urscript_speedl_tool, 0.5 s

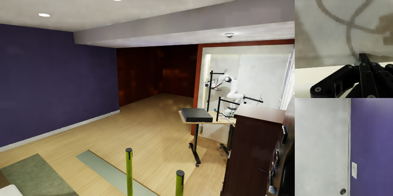R 1353 592 3319, 44 11 89, -5 99 -10, 0. Camera 1067, 0 26 96, 100 0 0

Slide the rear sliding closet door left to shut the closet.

speedl(in_tool([-0.052, 0.000, 0.002, 0.00, -0.02, 0.00]), a=5)
rq_move(255)
